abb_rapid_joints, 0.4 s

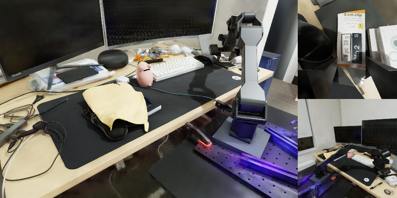R joints -63 145 130 -50 -5 -11, 519 282 38, 34 28 -90, 63 -78 0, 53. Camera -550 -81 427, 65 55 -52, 65 -76 -1
MoveAbsJ [-63.0,144.8,130.4,-49.8,-5.4,-10.9], vmax, fine, tool0;
g_MoveTo 52.9;

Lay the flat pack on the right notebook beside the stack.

MoveAbsJ [-63.0,146.6,130.8,-48.9,-5.2,-10.5], vmax, fine, tool0;
g_MoveTo 65.7;
